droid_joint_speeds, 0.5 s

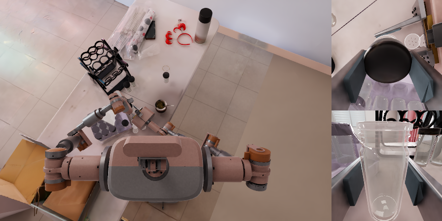R joints 121 -106 -155 -33 28 -24 -4, 429 215 56, 63 77 -5, 77 -63 0, 39. L joints -110 -77 145 -116 -18 106 -3, 418 218 122, 18 -8 -98, -84 -52 -11, 43. Camera -43 -42 1355, 33 1 -94, 1 -100 -1

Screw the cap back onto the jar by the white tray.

[0.00, 0.00, 0.00, 0.00, 0.00, 0.00, 0.00, 1.00, 0.11, 0.00, 0.00, -0.02, 0.15, -0.09, 0.05, 1.00]
